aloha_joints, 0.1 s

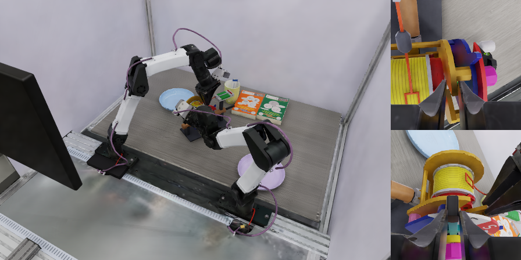R joints 64 74 32 32 14 -42, 228 23 201, 63 76 -16, 62 -37 69, 11. L joints -37 119 121 -71 10 -11, 332 11 191, 18 -35 -92, -49 -84 23, 8. Camera -623 -412 1006, 65 33 -69, 45 -89 0
[-0.646, 2.075, 2.108, -1.242, 0.169, -0.190, 0.09, 1.110, 1.283, 0.559, 0.559, 0.240, -0.734, 0.13]

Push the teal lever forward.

[-0.644, 2.111, 2.073, -1.272, 0.141, -0.185, 0.00, 1.047, 1.247, 0.592, 0.451, 0.124, -0.592, 0.00]
